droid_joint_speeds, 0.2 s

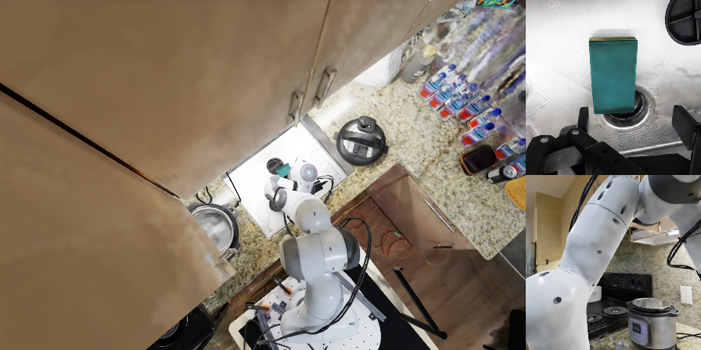R joints -34 30 1 -129 25 168 -42, 470 -327 143, 18 -5 -98, 25 97 -1, 75. Camera 300 -9 1690, 17 -14 -98, -64 -77 0

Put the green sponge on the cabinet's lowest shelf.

[0.02, 0.27, -0.05, 0.08, 0.08, 0.01, -0.19, 0.00]
